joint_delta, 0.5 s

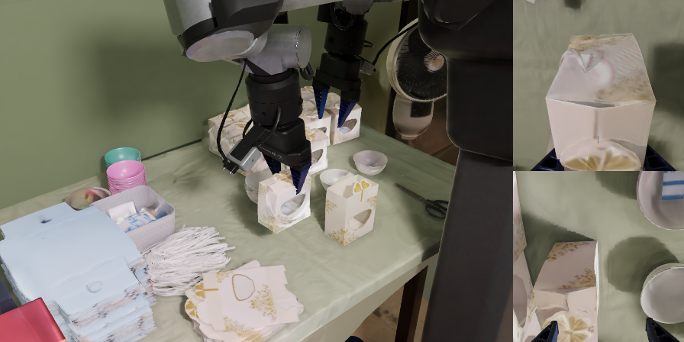R joints -66 -33 63 -73 -70 72 52, 405 -64 132, 0 10 -100, -100 1 0, 60. L joints -46 80 -71 -126 67 55 -64, 235 226 150, 0 -13 -99, 100 3 -1, 47. Camera -418 836 707, 67 -55 -51, -64 -77 0

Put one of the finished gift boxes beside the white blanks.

R487534492565486487464501 L586533486401361480415496
